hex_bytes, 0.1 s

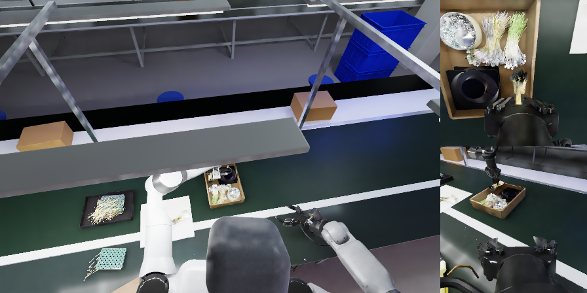R 329 1116 466, -52 64 57, 74 -1 67, 87. L -53 1193 742, -13 96 25, -98 -8 -19, 11. Camera 1257, 0 78 63, 100 -1 0

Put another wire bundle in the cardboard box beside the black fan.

80080080080080080001281A8058727F17F480CFFF
